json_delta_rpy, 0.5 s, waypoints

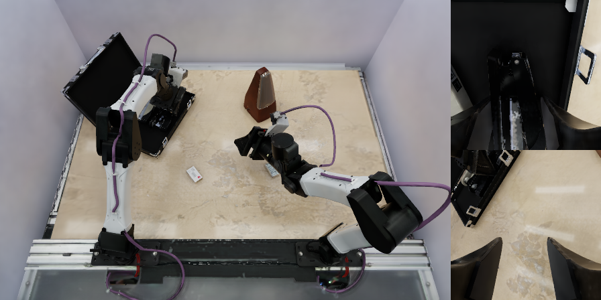R 328 -56 122, 80 51 -32, 28 -79 -55, 56. L 520 221 33, 36 -13 -92, -41 -91 -3, 53. Camera -157 6 955, 48 0 -88, 0 -100 0

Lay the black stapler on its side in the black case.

{"right": {"position": {"x": -40.2, "y": -73.2, "z": -53.8}, "rotation": {"roll": -26.1, "pitch": -1.1, "yaw": 8.3}}, "left": {"position": {"x": 11.5, "y": 4.2, "z": -2.4}, "rotation": {"roll": 1.2, "pitch": -3.9, "yaw": 0.0}, "grip": 0.57}}
